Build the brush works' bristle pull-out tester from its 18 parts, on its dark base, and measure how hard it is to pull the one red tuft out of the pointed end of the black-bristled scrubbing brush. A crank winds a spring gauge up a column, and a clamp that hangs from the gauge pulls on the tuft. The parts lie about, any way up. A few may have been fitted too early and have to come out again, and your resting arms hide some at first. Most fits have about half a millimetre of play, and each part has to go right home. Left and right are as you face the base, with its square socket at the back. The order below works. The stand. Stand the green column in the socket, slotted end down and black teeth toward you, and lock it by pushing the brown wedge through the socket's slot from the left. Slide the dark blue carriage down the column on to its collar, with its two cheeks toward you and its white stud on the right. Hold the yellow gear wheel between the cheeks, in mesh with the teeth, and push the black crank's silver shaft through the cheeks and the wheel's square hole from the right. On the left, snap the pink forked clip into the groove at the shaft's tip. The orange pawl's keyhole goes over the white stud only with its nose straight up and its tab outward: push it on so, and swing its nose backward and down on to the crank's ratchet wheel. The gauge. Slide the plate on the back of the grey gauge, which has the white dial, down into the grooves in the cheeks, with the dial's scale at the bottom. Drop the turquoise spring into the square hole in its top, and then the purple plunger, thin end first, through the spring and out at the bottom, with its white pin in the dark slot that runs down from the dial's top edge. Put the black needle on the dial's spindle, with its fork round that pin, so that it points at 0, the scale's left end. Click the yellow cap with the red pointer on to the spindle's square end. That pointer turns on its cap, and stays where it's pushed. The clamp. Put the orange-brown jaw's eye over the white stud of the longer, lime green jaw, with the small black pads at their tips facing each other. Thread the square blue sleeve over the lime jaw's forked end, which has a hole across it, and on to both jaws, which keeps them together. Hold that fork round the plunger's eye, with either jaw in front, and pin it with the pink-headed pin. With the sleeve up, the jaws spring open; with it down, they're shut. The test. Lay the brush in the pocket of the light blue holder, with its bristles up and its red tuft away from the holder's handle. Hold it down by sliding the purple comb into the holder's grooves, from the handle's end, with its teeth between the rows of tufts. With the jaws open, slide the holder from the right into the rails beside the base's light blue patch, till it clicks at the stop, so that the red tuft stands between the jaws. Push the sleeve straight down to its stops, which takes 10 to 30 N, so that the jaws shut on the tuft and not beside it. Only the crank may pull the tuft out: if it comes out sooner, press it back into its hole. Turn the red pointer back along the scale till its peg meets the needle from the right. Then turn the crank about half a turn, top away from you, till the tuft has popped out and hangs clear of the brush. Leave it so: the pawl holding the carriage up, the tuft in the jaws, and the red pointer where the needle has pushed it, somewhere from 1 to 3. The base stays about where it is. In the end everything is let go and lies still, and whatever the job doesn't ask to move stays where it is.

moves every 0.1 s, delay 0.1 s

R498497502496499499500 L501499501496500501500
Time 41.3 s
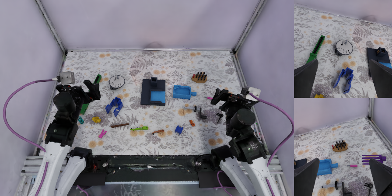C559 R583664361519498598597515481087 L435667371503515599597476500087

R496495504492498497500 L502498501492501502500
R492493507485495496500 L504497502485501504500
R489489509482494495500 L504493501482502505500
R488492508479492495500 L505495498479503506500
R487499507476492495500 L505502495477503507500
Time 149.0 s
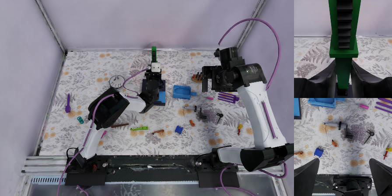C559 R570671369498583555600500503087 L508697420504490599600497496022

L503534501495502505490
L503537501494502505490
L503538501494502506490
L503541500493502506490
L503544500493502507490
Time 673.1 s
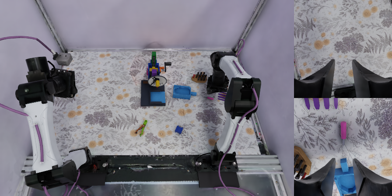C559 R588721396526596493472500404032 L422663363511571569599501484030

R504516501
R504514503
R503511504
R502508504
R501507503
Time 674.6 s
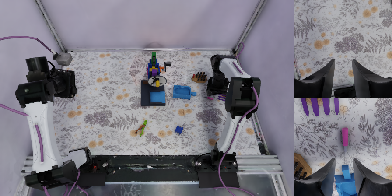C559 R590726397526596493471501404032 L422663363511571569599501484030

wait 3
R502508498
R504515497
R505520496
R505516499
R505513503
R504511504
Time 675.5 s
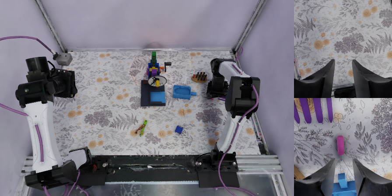C559 R591731394526596491471499404032 L422663363511571569599501484030

R504511503
R504510502
R504510502
R504509502
R503508501
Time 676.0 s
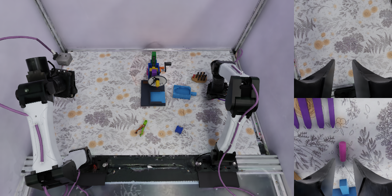C559 R591735395526596492472500404032 L422663363511571569599501484030

R503507501
R502504501
R502503501
R502501501
R502501501
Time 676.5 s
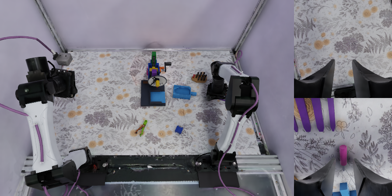C559 R592737395526596493472501404032 L422663363511571569599501484030

R502501500
R502501500
hold
hold
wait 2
R500500500500501500473
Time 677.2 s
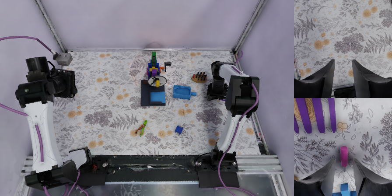C559 R592737395526596493471501404032 L422663363511571569599501484030

R500500500500501500473
R500500500500501500483
hold
R500500500500501500495
R500500500500501500495
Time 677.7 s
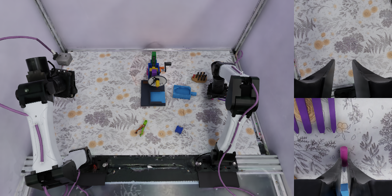C559 R592737395526596493471501404010 L422663363511571569599501484030

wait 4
R500496500
R501492500
R501482500
R501472499
R491463500501494499490
R481457501503487499490
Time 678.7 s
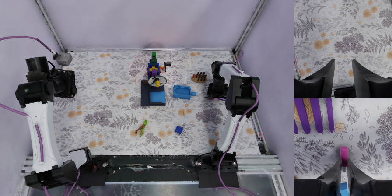C559 R592735394525596491471499404011 L422663363511571569599501484030

R470454498505480498490
R463451497506474497490
R461452495506471496490
R464456491505470496490
R467461488504471495490
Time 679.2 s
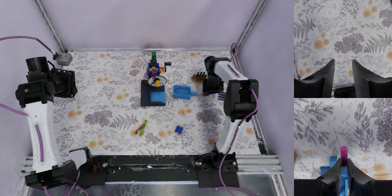C559 R581724394527596501492503400010 L422663363511571569599501484030

R468464486504471495490
R469465483504470494490
R470467480504470494490
R471469478504470494490
R473470477504470493490
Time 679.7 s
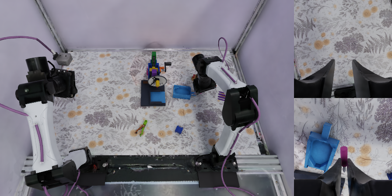C559 R567714390528595514526507404011 L422663363511571569599501484030

R474471477504470493490
R475471477505470493490
R477472476505471493490
R479473476505471493490
R480473475506471493490
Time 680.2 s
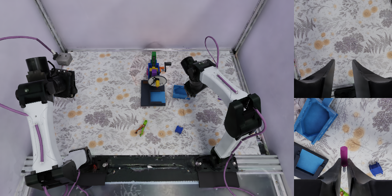C559 R555707382525593528557509418011 L422663363511571569599501484030

R482474475506471493490
R483475474506471493490
R484475475507471493490
R485476474507471493490
R486477474507471492490
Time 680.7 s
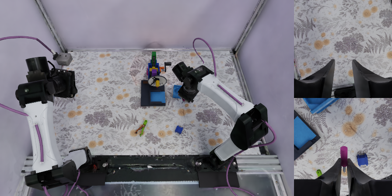C559 R546700372519590539581508442011 L422663363511571569599501484030

R488477474508471493490
R489478474508472492490
R492479475508472493490
R492479476509472493490
R493480476509472493490
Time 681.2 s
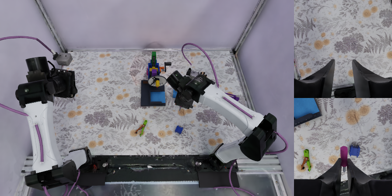C559 R539694362509587549596505473011 L422663363511571569599501484030

R494480476510472493490
R488485486506473493490
R483491495503473492490
R476497505499474491490
R467498510497472492490
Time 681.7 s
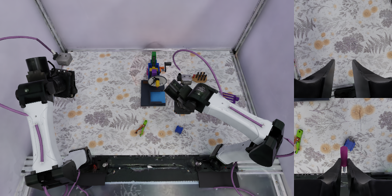C559 R535691354500584554600497504010 L422663363511571569599501484030

R460497511496470495490
R457497510495469497490
R456498510495469498490
R453499510496468499490
R453501510496468500490
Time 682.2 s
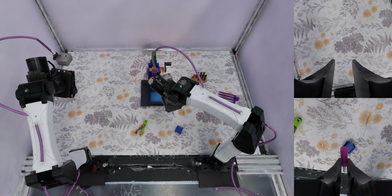C559 R525696358498590544593486533011 L422663363511571569599501484030

R453503509496468501490
R452504510496468502490
R451505510496468503490
R450507510496467504490
R450509509496467504490
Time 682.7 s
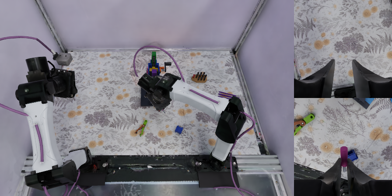C559 R513703361493594533577485562011 L422663363511571569599501484030

R449511509496466505490
R449512509497466505490
R449514508497466506490
R449515507497466507490
R449517507497466508490
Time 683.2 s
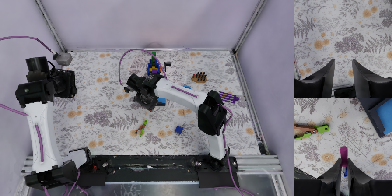C559 R501713363488597520552489585011 L422663363511571569599501484030

R449519506497466509490
R450521505497467509490
R452520504498469510490
R457514503499474510490
R462510501499478510490
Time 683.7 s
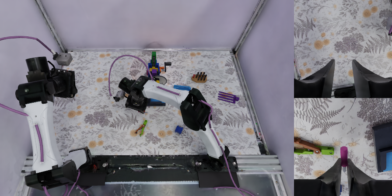C559 R490726365484598507523496597011 L422663363511571569599501484030

R466505501500482511490
R467503501500484511490
R470501500500486510490
R473501500501489509490
R475500499501491509490
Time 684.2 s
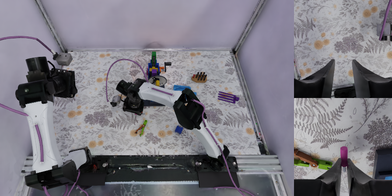C559 R486733366481598502508500600011 L422663363511571569599501484030

R477498499501493509490
R479499498501494509490
R481502497501494508490
R483504496500495507490
R484502495500495506490
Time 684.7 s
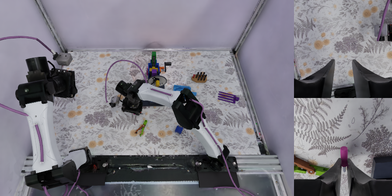C559 R484735367479598503506498600011 L422663363511571569599501484030

R484499495500495506490
R485498495499495506490
R485498494499495506490
R486498494499495506490
R486498495499495506490
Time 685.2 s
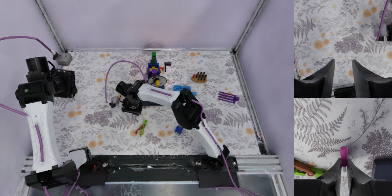C559 R483735367478597503506498600011 L422663363511571569599501484030

R488498495499495505490
R491497496500497503490
R495498498
R498498500
R499498502
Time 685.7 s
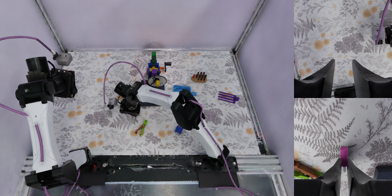C559 R480735365474596501501499600011 L422663363511571569599501484030

R501498502
R501498502
R501498502
R500498502
R501498502
R501498502
R500498501
hold
hold
R500498501
R500499501
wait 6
R501502500499500501490
R501504499
R501505499
R500506499
R500507499
R500508499
R500509499
R501510499
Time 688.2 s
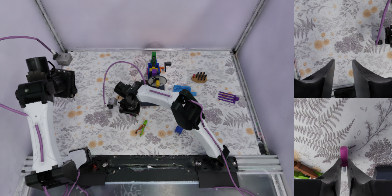C559 R479735365473596501501499600011 L422663363511571569599501484030

R501510498
R502511498
R502510498
R502509498
R502509498
